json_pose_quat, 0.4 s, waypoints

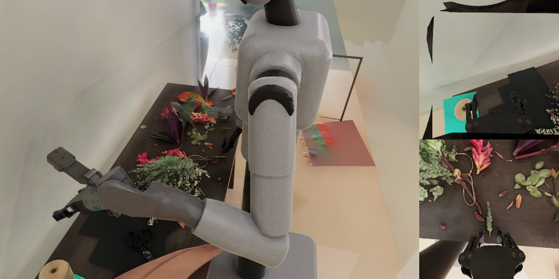R 162 -190 49, 45 7 -89, 15 -99 0, 27. L 461 322 231, 77 -22 -60, -27 -96 1, 72. Camera -2 744 848, 18 -76 -62, -97 -23 0
{"right": {"position": [0.162, -0.190, 0.049], "rotation": [0.017, -0.969, -0.076, -0.233], "gripper": 0.027}, "left": {"position": [0.461, 0.322, 0.231], "rotation": [0.064, 0.888, -0.118, 0.440], "gripper": 0.072}}

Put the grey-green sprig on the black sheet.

{"right": {"position": [0.167, -0.189, 0.040], "rotation": [0.016, -0.969, -0.075, -0.233], "gripper": 0.026}}
